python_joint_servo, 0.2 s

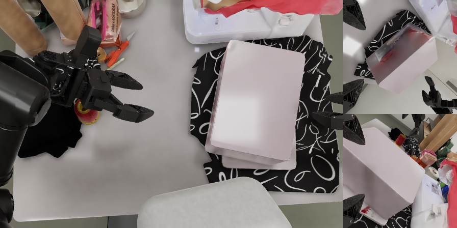R joints -1 -42 -20 -119 -14 84 87, 365 -284 192, 22 81 -54, 56 -56 -61, 92. L joints -21 39 -6 -123 41 88 -57, 359 99 192, -3 -84 -54, -74 -34 57, 92. Camera 156 42 1074, 19 1 -98, 4 -100 0
right.servo_j([-0.024, -0.735, -0.356, -2.085, -0.252, 1.460, 1.517])
right.gripper.move(0.092)
left.servo_j([-0.365, 0.687, -0.113, -2.148, 0.712, 1.542, -0.995])
left.gripper.move(0.092)

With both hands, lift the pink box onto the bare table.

right.servo_j([-0.080, -0.853, -0.333, -1.968, -0.767, 1.564, 1.117])
left.servo_j([-0.616, 0.702, -0.313, -1.788, 1.462, 1.561, -0.286])
